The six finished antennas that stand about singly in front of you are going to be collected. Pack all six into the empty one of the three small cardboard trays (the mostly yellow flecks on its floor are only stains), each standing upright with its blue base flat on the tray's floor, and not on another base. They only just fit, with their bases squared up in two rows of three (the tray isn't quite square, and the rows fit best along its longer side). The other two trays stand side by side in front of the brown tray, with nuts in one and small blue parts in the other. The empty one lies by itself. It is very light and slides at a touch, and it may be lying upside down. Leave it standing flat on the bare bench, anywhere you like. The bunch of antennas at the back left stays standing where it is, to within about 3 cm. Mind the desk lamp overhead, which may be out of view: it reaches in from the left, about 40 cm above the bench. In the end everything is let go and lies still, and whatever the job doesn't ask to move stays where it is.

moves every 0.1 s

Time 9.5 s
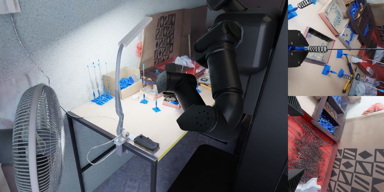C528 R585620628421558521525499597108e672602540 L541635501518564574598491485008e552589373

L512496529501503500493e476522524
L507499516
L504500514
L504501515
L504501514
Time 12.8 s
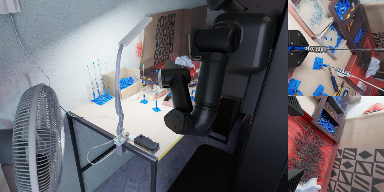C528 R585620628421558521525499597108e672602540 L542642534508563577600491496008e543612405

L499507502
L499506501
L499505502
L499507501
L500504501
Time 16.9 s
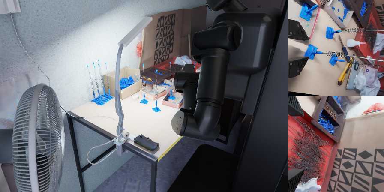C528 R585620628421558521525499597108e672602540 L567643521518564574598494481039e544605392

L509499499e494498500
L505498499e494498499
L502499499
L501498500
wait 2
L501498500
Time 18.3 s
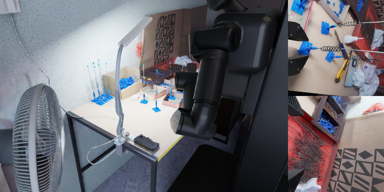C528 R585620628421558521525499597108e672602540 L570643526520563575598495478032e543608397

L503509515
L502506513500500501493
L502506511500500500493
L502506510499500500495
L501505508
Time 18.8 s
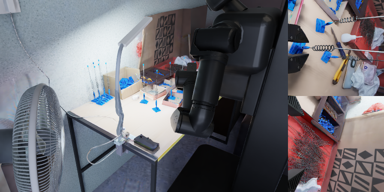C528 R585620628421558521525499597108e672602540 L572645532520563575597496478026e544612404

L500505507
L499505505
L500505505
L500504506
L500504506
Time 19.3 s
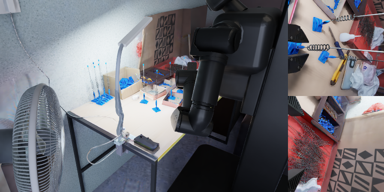C528 R585620628421558521525499597108e672602540 L573645535520563575597496478025e544613407

L499504503499500500475
L499504501499500500475
L499504500499500500483
L499504500500500500493
L499504500500500500493
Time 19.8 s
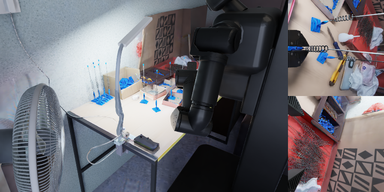C528 R585620628421558521525499597108e672602540 L572645536520563575597496478008e544613408

L499505499499500500493
L500504499
L500504499
L499504499
L499504499
L499504499
L499504498
L499504498
L499504498
L499503498
L499503498
L499504498
L499503498
L499503498
L499490498
L499477497
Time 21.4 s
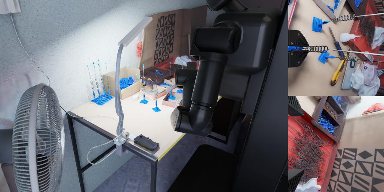C528 R585620628421558521525499597108e672602540 L572645535520565573597495478008e544613407

L492466485
L486458476504500500493
L478472474
L474482479503500500493
L474488483
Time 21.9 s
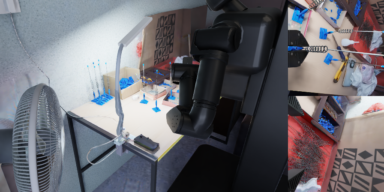C528 R585620628421558521525499597108e672602540 L563635523521565573597495477008e541608398

L483490491
L487490493e491487484
L488490492e490485483
L485492493503499502493
L491492495
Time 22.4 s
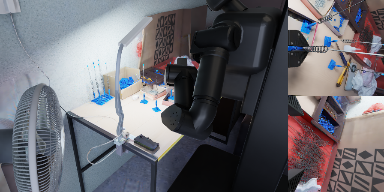C528 R585620628421558521525499597108e672602540 L556634518520564574597496478008e537601390

L494493496
L495492498
L495493498
L495493498
L495494498e492491494
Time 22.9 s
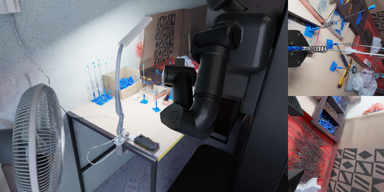C528 R585620628421558521525499597108e672602540 L553634515520564574597495478008e536598386

L496494498e491491494
L495496500
L498495502
L500495502
L501495502
L501495502
L501495503
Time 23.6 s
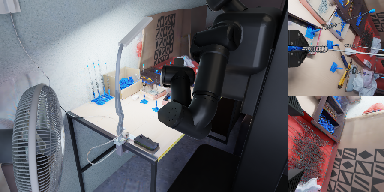C528 R585620628421558521525499597108e672602540 L551633514520564575597496478008e534595384

L501496502
L501496502
L502497501
L501497501
L501498501
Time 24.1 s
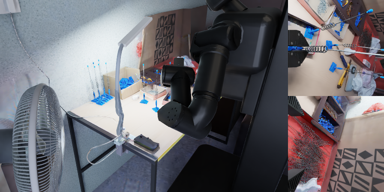C528 R585620628421558521525499597108e672602540 L551633515520563575597496478008e534595384

hold
hold
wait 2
L488501508500497500493
L476501515500493499493
L469503518500490500493
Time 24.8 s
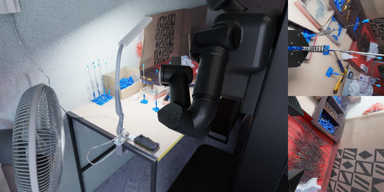C528 R585620628421558521525499597108e672602540 L546632519515562577599496484008e535599389

L468504518500490501493
L480504519499494500493
L490505519499497500493
L496512512
L496521504
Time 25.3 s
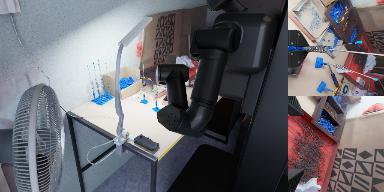C528 R585620628421558521525499597108e672602540 L539634528509562578600497491008e536606397

L498519498
L498517498
L495517500
L495518499
L497513498
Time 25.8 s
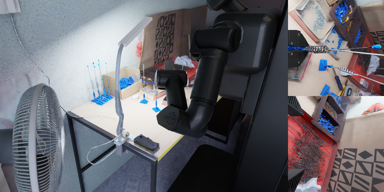C528 R585620628421558521525499597108e672602540 L538640528509562578600497491008e536605396

L497511498
L497512499
L497513498
L498509498
L498508498
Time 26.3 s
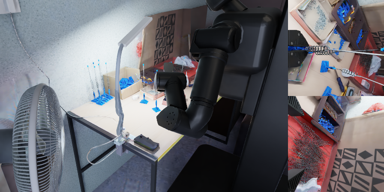C528 R585620628421558521525499597108e672602540 L538642528509562578600496491008e536605396

L499509498
L499508499
L500507500
L499505500
L499505500
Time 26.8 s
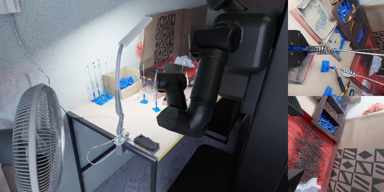C528 R585620628421558521525499597108e672602540 L538643529509562578600496491008e536605396

L498505499499499499514
L498505499499499499509
L498504498499499500507
L497504498
L498503499
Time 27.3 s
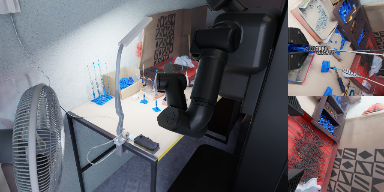C528 R585620628421558521525499597108e672602540 L538644529509562578600496492015e536605396

L498503499
hold
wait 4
L500494493
L499487486
L503479482501500500505
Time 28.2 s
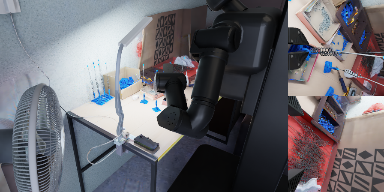C528 R585620628421558521525499597108e672602540 L537643525509563577600495492015e536603394

L506476479501500500505
L518484496501499500506
L527492514
L535494521501500499500
L531495524501497500508
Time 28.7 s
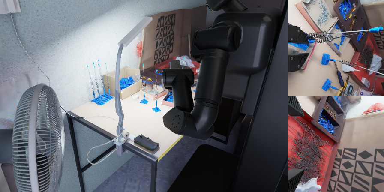C528 R585620628421558521525499597108e672602540 L545639525506564577600496495022e540606394

L530497526501496500507
L529498525501497499505
L518500516
L511503513500497500512
L507505514500495500512
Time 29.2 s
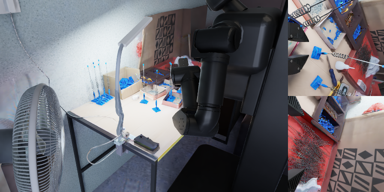C528 R585620628421558521525499597108e672602540 L554639536499563577600497504033e550614406

L511505514500497499509
L507505511500497500500
L506503510500497500500
L506502508
L506502507500498499500e502502508
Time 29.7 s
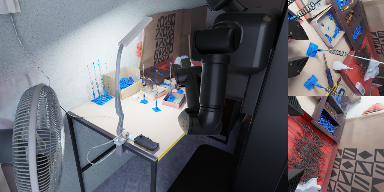C528 R585620628421558521525499597108e672602540 L557641540495564577600496509039e555616412

L503502507
L504502508500499500500
L504501507500498500500
L504500504
L503500501
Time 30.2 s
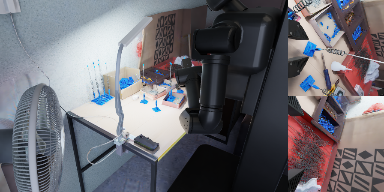C528 R585620628421558521525499597108e672602540 L558642543493564577599496512039e556617415

hold
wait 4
L499504511500500500491
L498507520500500500491
L498507522500501500493
L499505516
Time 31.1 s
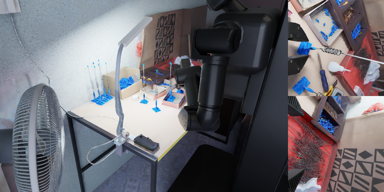C528 R585620628421558521525499597108e672602540 L558645550494564577599496511031e555618420

L499503513500500500493
L499502512500500500493
L499501511500500500495e492500509
L499501509e490500507
L498501508
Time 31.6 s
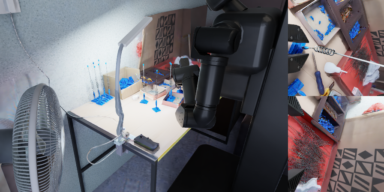C528 R585620628421558521525499597108e672602540 L558646555494564577599496512025e553619426

L498501507
L499500508
L500500507
L500499504501500500475
L500499501501500500475e494499499
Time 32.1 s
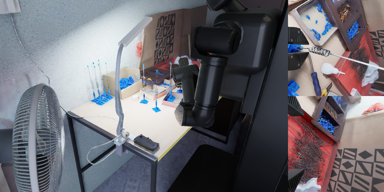C528 R585620628421558521525499597108e672602540 L558646558494564577599496512012e553619428

L500500499500501500484e494499499
L499501499499501500493
L499501499500500500493
L499501499500500500493
hold
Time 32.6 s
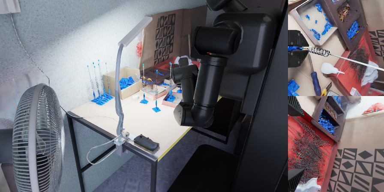C528 R585620628421558521525499597108e672602540 L558646558494563577599496511008e552619428

hold
hold
hold
L500487498
L500473497
L499463484
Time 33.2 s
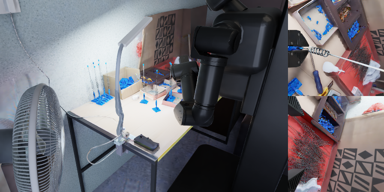C528 R585620628421558521525499597108e672602540 L558641555495566575599496511008e552619428

L499462470503501500493
L495477464502503500493e485495468
L490485467503504500493e474490463
L484491468502504502493
L493491483502502501493
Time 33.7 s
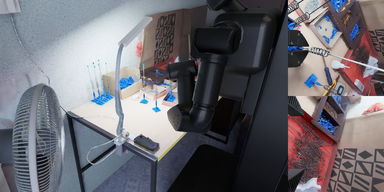C528 R585620628421558521525499597108e672602540 L555635537500565576600496504008e544614412

L494492483502502500493
L493493474502505499493
L489494470502505501493e473473457
L493493482502502501493e480479472
L496494486501502500493
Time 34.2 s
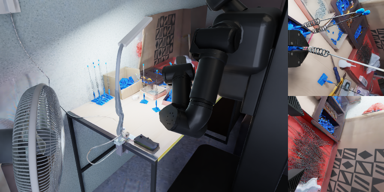C528 R585620628421558521525499597108e672602540 L551635525505565576600495498008e536605397

L497493486502503500493
L496494486502503501493
L498495489
L498494492501501500493
L499494494
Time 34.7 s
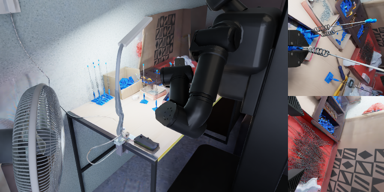C528 R585620628421558521525499597108e672602540 L549635518507565576600496494008e532597388

L499493496502502500493e491487490
L500494496e490485490
L499495495
L500496495501501500493
L501495499
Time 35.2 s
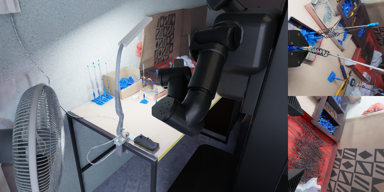C528 R585620628421558521525499597108e672602540 L548634515508565576600496493008e528592384

L502494502
L502494503
L502494503
L502494503
L502494503
L502496502
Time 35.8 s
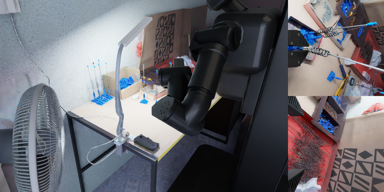C528 R585620628421558521525499597108e672602540 L548634515509564576600496492008e528591384

L501497501
hold
hold
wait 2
L502500515
L503501530
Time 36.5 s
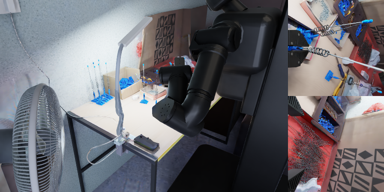C528 R585620628421558521525499597108e672602540 L549633519509564577600496492008e529595388

L501502528
L500504524
L501506526
L501513518
L500520506
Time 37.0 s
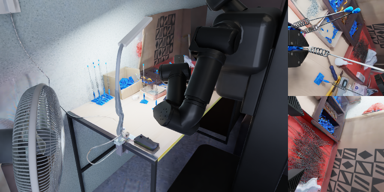C528 R585620628421558521525499597108e672602540 L551634531509563578600496492008e531605401

L501518499
L503517498
L503516499
L504518497
L502513498
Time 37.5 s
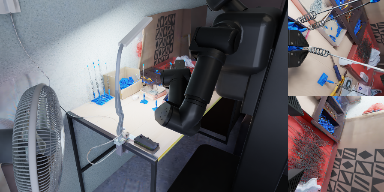C528 R585620628421558521525499597108e672602540 L552640531509563577600496492008e531605400

L501512498
L500511498
L501513497
L500510498
L500509498
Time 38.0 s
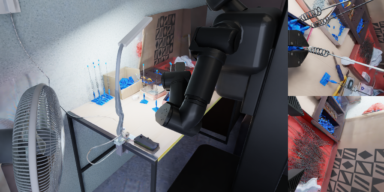C528 R585620628421558521525499597108e672602540 L553643531509563577600496492008e531605399

L499509499
L500508499
L500506500
L499505500
L498505500
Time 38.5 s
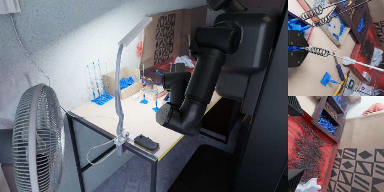C528 R585620628421558521525499597108e672602540 L553644531509563577600496492008e532605399

L498505500499500500514
L499504500499500500509
L499504499500500500507
L499503499
L499504498
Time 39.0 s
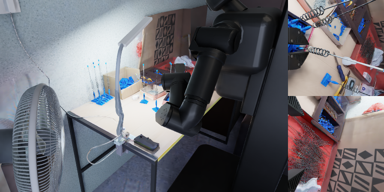C528 R585620628421558521525499597108e672602540 L553645531509563577600496491015e531605399

hold
hold
hold
hold
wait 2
L499493492
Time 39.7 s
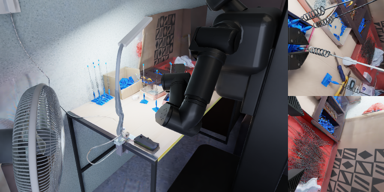C528 R585620628421558521525499597108e672602540 L553645530510563577600495491015e531604399

L499486485
L505478483501502500507
L512476483501503500507
L522484498500505500513
L529491514501506500510
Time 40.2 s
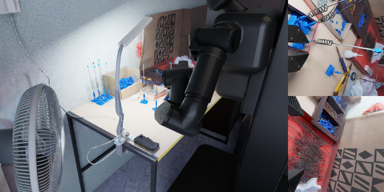C528 R585620628421558521525499597108e672602540 L559639525514564575599495486025e530602396

L533493521502506499507
L521497512500504499500
L518501515500504500507
L522503522500504500507
L527503523500505499505
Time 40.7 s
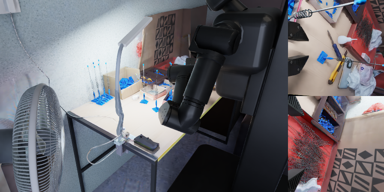C528 R585620628421558521525499597108e672602540 L571639534521564574597494478034e533610409

L517501516
L512503514500502500505
L510504515500501500505
L510504514
L508503511500501500500
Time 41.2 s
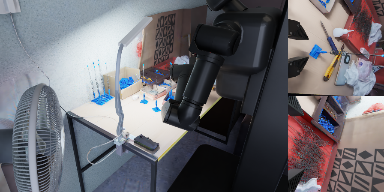C528 R585620628421558521525499597108e672602540 L578641541523564573597494475039e535613418

L507502509
L505502508
L504501507500501500500
L503501507
L504501507
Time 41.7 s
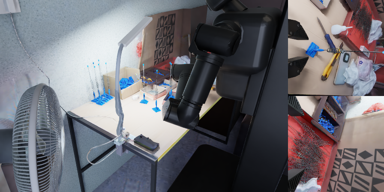C528 R585620628421558521525499597108e672602540 L580642544524564573596494474039e536614422

L505501507
L503500505500501500500
L501499502
hold
hold
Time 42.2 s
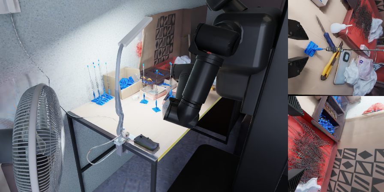C528 R585620628421558521525499597108e672602540 L581643545525564572596494473039e536615424

L501498501
L501498501
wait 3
L503503511501500500490
L506507520501500500490
L507510520499500500492
L505508514
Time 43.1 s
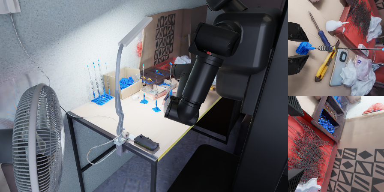C528 R585620628421558521525499597108e672602540 L583644551525564573596493473031e538616430

L503505512500500500493
L502504511500500500494
L503504509
L502503507
L502503506
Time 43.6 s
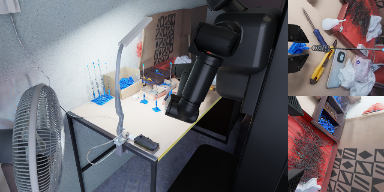C528 R585620628421558521525499597108e672602540 L585645556525564573596493473025e539616435

L501502504
L502502504
L502502506
L502502506
L500502503500500500475e495498504
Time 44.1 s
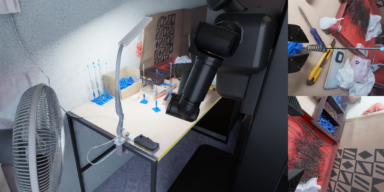C528 R585620628421558521525499597108e672602540 L586646559525564573596493473021e540616437

L500501501500500500475e494498502
L498503499500500501484
L499503499499500500493
L498503499499500500493
L498503499499500500493
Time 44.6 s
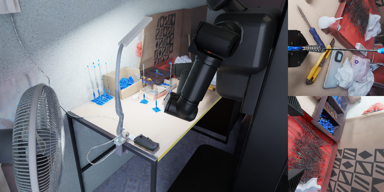C528 R585620628421558521525499597108e672602540 L586645560526563573596493472008e539616438

L498503499
L498503499
L498503499
L499503499
L499503499
L499503499
L499503499
L499502499
L499502499
L499503499
L499502499
L499502499
L499502499
L499489498
L499477498
L495466487
L492456477504499499493
L484468474504497499493
